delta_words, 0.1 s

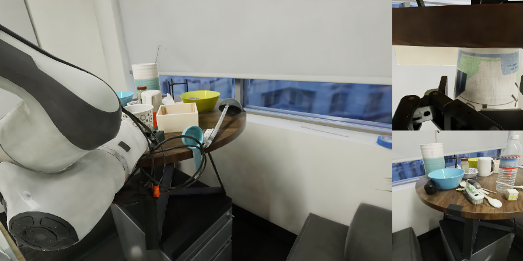R -161 193 504, 5 4 100, -100 0 5, 88. Camera 246, -2 37 93, 100 5 0

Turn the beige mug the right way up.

R left 4 up 34 near 47 cw 1 close 4
